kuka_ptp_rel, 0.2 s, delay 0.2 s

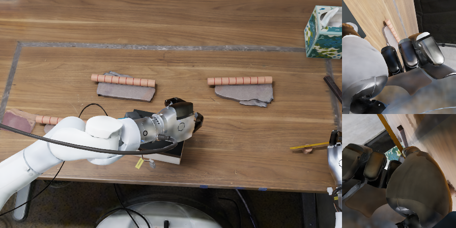R joints -79 -51 -12 -77 -64 -25 -60, 469 -524 37, 76 -39 -52, -61 -18 -77, 0, tips -15 -160 233, -17 -166 234, -3 -143 149, 20 -139 146, 38 -145 136. L joints 32 40 43 -134 85 -38 -35, 452 -46 177, 66 5 -75, 23 -96 14, 78, tips -30 119 243, -30 211 243, -4 148 149, 15 150 144, 34 154 132. Camera -6 -53 1114, 44 2 -90, 5 -100 0

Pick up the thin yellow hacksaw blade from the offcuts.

R: PTP_REL {A1 0.06, A2 0.08, A3 0.12, A4 0.22, A5 -0.14, A6 0.19, A7 -0.02}
L: GRIP(80.2)
